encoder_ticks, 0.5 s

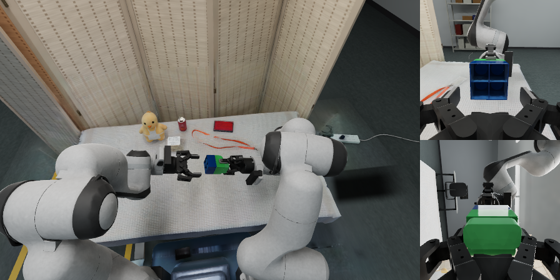R joints -15 31 -3 -131 75 67 62, 416 -110 228, -7 96 26, 2 -26 96, 60. L joints -29 -1 22 -149 -91 109 101, 411 -15 246, 6 -96 -26, -100 -7 1, 85. Camera -100 -53 1078, 62 -2 -79, -6 -100 -2
1878,2398,2013,553,2899,2815,2759,60,1718,2032,2294,352,1017,3288,3200,85

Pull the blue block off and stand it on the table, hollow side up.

1879,2394,2012,546,2898,2818,2759,20,1709,2031,2287,353,1005,3298,3199,85
